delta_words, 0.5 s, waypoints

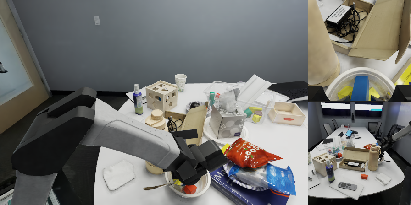R 87 501 354, 8 64 76, 99 -11 -1, 39. Camera 569, -2 52 85, 100 4 0

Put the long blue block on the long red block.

R right 2 up 2 away 1 tipaway 0 close 16
